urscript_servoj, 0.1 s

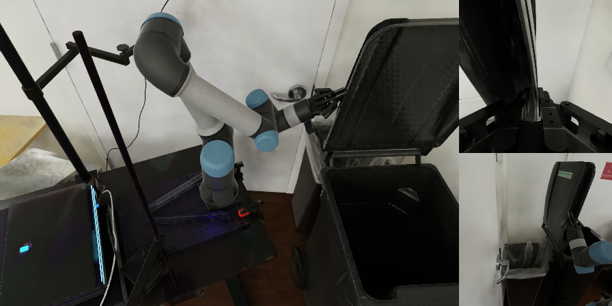R joints -201 -111 150 -72 91 4, 435 -26 402, 78 -31 55, 33 94 7, 12. Camera -208 -623 1014, 25 61 -75, 93 -38 0
servoj([-3.5042, -1.9313, 2.6094, -1.2561, 1.5869, 0.0728])
rq_move(219)

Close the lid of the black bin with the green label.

servoj([-3.5505, -1.9548, 2.6199, -1.2393, 1.5796, 0.1403])
rq_move(220)
